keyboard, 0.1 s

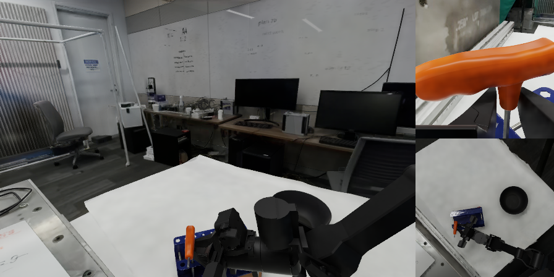R -44 351 327, -93 20 30, 31 2 95, 11. Camera 475, -1 32 95, 100 3 0

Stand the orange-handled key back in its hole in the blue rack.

> f2 x11
